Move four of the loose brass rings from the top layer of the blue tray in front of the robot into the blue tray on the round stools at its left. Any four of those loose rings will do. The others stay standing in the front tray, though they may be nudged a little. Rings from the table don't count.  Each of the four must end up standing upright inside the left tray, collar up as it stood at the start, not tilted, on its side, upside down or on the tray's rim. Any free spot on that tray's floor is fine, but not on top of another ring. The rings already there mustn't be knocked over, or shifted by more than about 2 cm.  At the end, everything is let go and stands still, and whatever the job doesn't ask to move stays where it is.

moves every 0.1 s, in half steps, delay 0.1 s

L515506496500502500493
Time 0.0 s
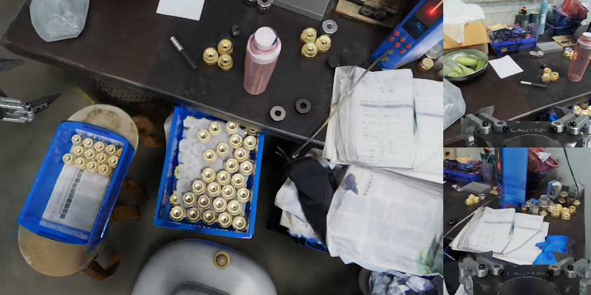C576 R631634250497561580600498505102e598598106 L417636316554556563577497436101e354597184

L528514491500502500493
L556526481500506500486
L577536475500510500486e494468512
L601548467500516500486e491458527
L613558463498520501486
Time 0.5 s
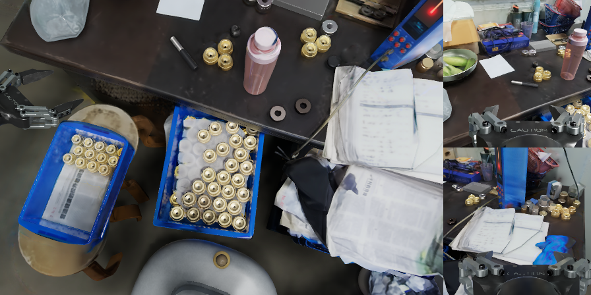C576 R631634250497561580600498505102e598598106 L430643313558555560573498432083e354594189

L618566459492522509486
L616570460484524518486
L613570460477526528486
L609572461471524538486
L604570464470522543489
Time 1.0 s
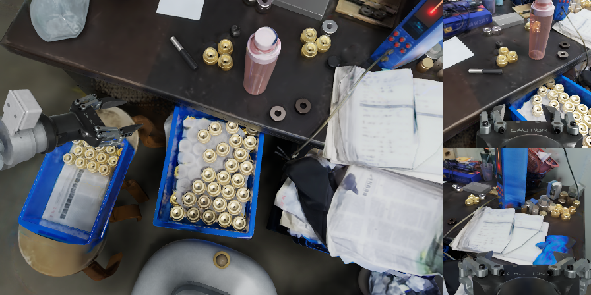C576 R631634250497561580600498505102e598598106 L457660304554575538560498420060e359582217

L597568468473522547494
L579592469468518560500e684282755
L569594474472518568500e747294736
L556594484477510558500e753376675
L561586488481506548500e737448625
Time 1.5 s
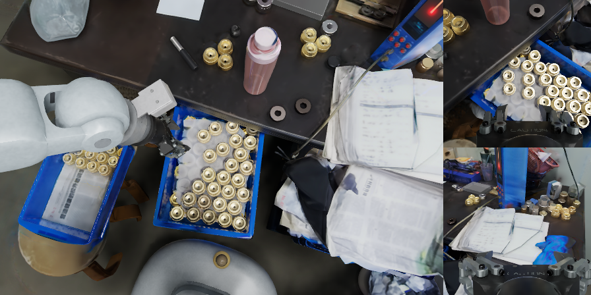C576 R631634250497561580600498505102e598598106 L480678295522597511548499412054e391556263

L546572494487502533500
L538560500493502523500
L521548501494500515500e608498525
L517536502497500510500e593490511
L503522508501500507500
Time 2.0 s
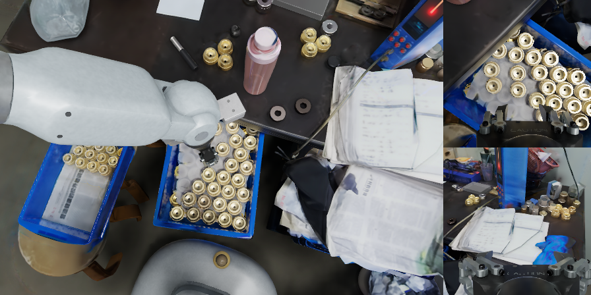C576 R631634250497561580600498505102e598598106 L489692293502600502547501412054e428552279

L504516502
L500510500e532490498
L500504500e529486495
L498498504
hold
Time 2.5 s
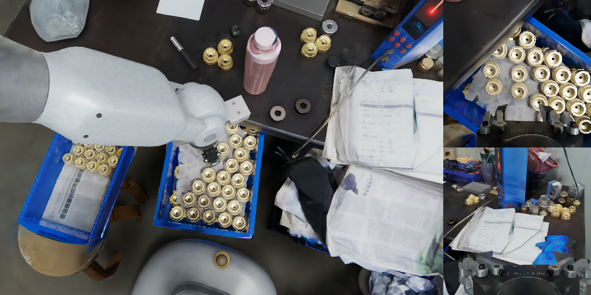C576 R631634250497561580600498505102e598598106 L489694293501600502547502412054e436550279

hold
hold
L503514508
L507528512
L506552511e550526512
L506568511e555536513
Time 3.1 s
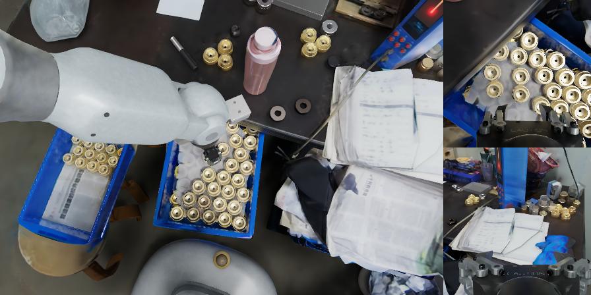C576 R631634250497561580600498505102e598598106 L491701296501600502547501412054e439555281

L498570507
L496564505
L500548503
L500540500
L498530501
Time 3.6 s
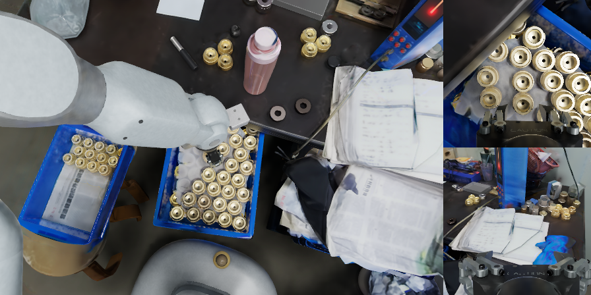C576 R631634250497561580600498505102e598598106 L491714296501600502547501412054e446562283

L497524500
L498518501
L500516500
L498510501498500501493
L498506501498500501493
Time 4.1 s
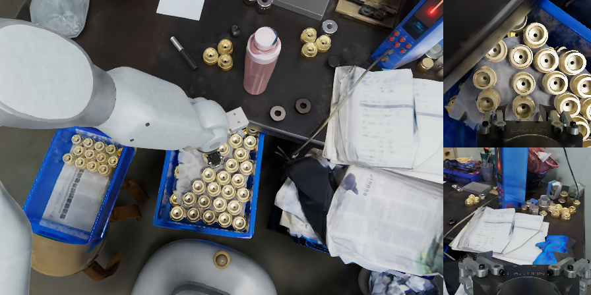C576 R631634250497561580600498505102e598598106 L491718296501600502547501412053e447566284

L497504500500500500486
L498504497500500500486
L496504495498500501486
L496504495500500503486
L498502497500500500493
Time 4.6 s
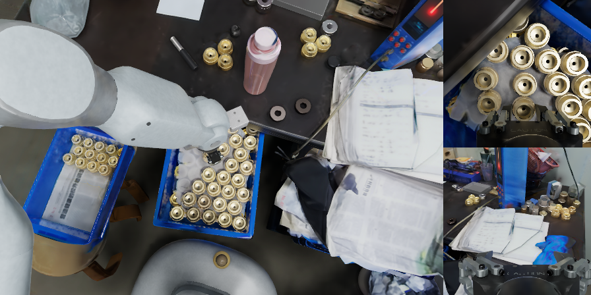C576 R631634250497561580600498505102e598598106 L491718297501600502547501412040e447566284

L499502496500500500493
L499502496500500500493
L498502497
L498502497
L499502496
L499502496
L498502497
L498502497
L499486496
L499468496
L496430501
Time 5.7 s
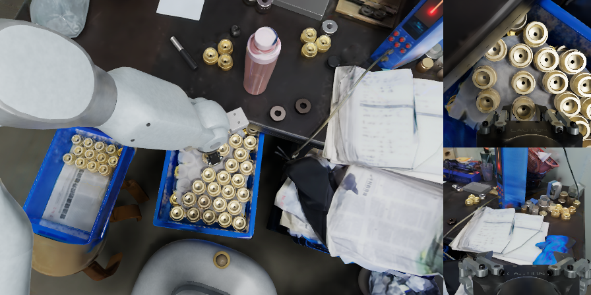C576 R631634250497561580600498505102e598598106 L490716295500600501547501412040e445562283

L495406506
L475400497
L453406488
L412432482e444418460
L392454478e444428457
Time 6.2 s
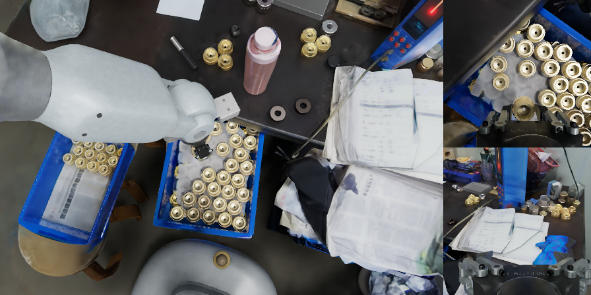C576 R631634250497561580600498505102e598598106 L480694295501600503547502412040e434547277

L368484471
L367502472
L368522471e438490480
L372532476e448500485
L373542477
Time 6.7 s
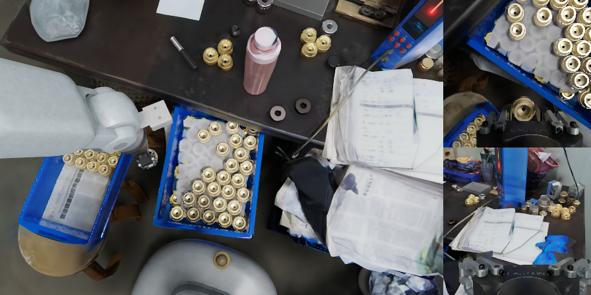C576 R631634250497561580600498505102e598598106 L447696290501600502546502411040e418540271

L376550477
L382558478
L381564481
L385572486e434562500
L389578488e434570500
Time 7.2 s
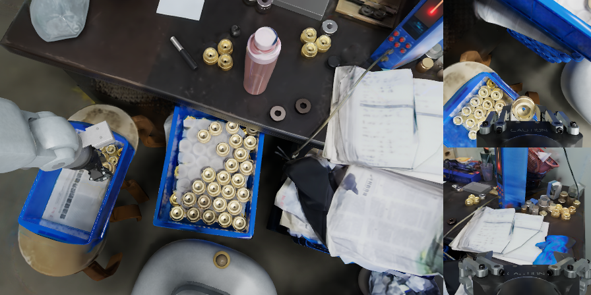C576 R631634250497561580600498505102e598598106 L417712284501600502546501411040e404551271

L395588488
L400594492
L414594496
L431592503
L457582510
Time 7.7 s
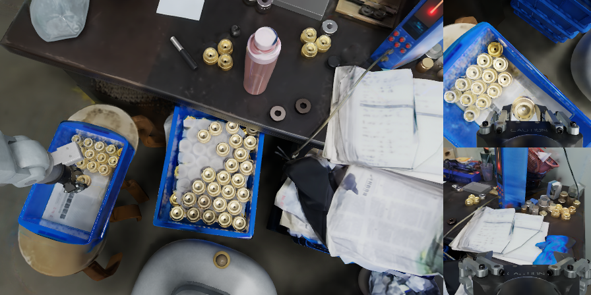C576 R631634250497561580600498505102e598598106 L393738279500600501547501412040e394572272

L469574509e484574499
L487556513e489556499
L493542511
L501526514
L501516512
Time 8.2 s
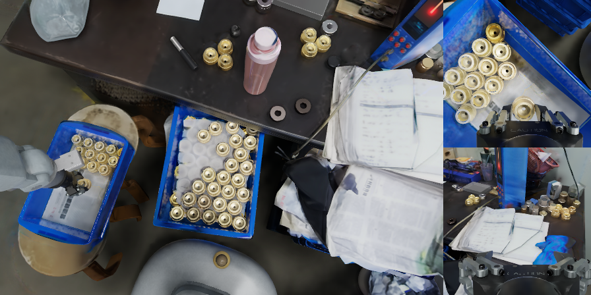C576 R631634250497561580600498505102e598598106 L390749279500600501547501412040e393585273

L504506512
L503502508
L505500509
L503500508
L505498509
L503498508
L503498508
L502498506
